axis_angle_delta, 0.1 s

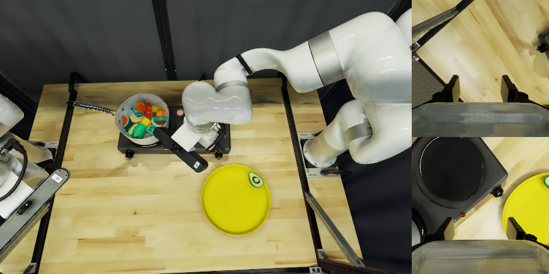R 0 -92 161, 4 -3 -100, -69 -72 0, 79. L -171 308 285, 0 0 -100, 80 -60 0, 59. Camera -299 -82 886, 40 -2 -91, -4 -100 1

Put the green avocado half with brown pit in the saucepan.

right position: -2.9 -4.7 -4.2; rotation: 0.14 0.20 -0.97 7.3; gripper: 7.9
left position: 0.0 0.0 0.0; rotation: 0.06 -0.20 0.98 0.1; gripper: 6.0
